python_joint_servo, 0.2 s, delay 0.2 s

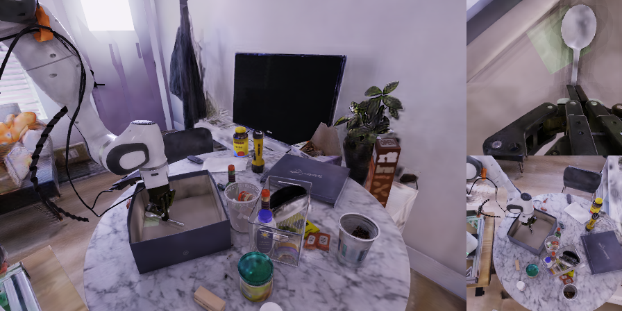R joints 47 33 -20 -136 32 163 71, 440 168 28, -2 -3 -100, 96 29 -3, 4. Camera 140 -434 571, 67 59 -45, 65 -76 -4
arm.servo_j([0.812, 0.569, -0.342, -2.369, 0.559, 2.851, 1.237])
arm.gripper.move(0.004)

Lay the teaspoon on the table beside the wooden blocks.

arm.servo_j([0.924, 0.254, -0.591, -2.521, 0.330, 2.727, 1.314])
arm.gripper.move(0.000)
